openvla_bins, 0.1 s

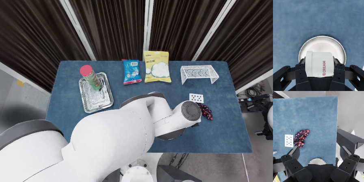R 442 109 533, 2 39 92, -3 92 -39, 85. L 191 180 774, 3 35 94, 21 91 -35, 46. Camera 857, -2 -38 -93

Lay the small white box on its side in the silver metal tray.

128 128 128 128 128 128 255 128 128 129 128 127 128 18
